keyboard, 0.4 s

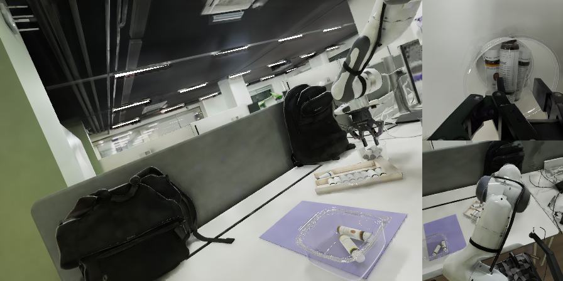R 640 327 928, 0 100 -2, 56 -2 -83, 40. Camera 411, -2 6 100, 93 37 0

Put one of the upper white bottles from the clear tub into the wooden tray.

> f8 x1
